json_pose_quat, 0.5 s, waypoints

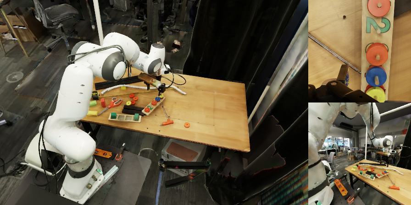R 604 -118 140, -11 3 -99, 23 97 1, 81. Camera -278 -480 1138, 61 25 -75, 38 -93 0
{"arm": {"position": [0.604, -0.118, 0.140], "rotation": [0.054, -0.115, -0.992, -0.009], "gripper": 0.081}}

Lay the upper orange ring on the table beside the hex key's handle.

{"arm": {"position": [0.613, -0.125, 0.128], "rotation": [0.048, -0.109, -0.993, -0.011]}}
